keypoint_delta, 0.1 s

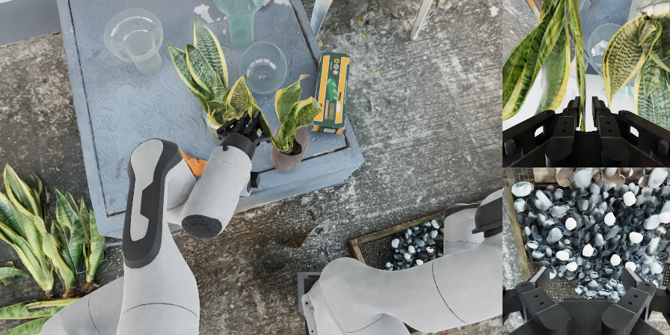R 624 1226 0, -10 99 -3, 28 0 -96, 85. L -9 756 332, 27 46 84, -95 25 17, 15. Camera 1406, -2 96 26, 100 2 0

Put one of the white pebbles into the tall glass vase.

R499513499511501462489501538 L500500500474507505525493495
